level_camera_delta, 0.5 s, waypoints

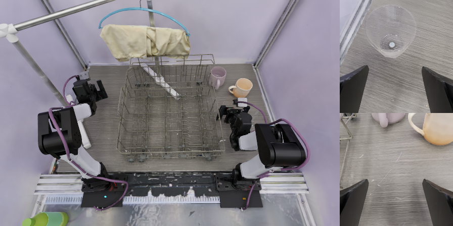R 300 796 470, 0 25 97, 100 4 -1, 89. L -430 770 569, -29 46 84, 94 -1 33, 89. Camera 856, -1 87 50, 100 1 0

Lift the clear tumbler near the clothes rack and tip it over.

L492492505502498502500
